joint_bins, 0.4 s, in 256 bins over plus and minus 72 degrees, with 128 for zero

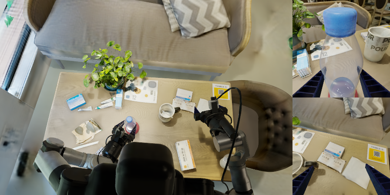R joints 2 -49 -13 -127 -51 60 -86, 436 -319 252, 78 21 -59, 28 -96 2, 103. L joints -38 50 -100 -115 -61 71 -25, 342 76 133, 88 -40 -24, -41 -91 0, 63. Camera 56 -25 1334, 35 2 -94, 7 -100 1

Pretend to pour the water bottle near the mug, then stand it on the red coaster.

128 128 128 128 128 128 128 255 129 126 128 132 127 127 126 58
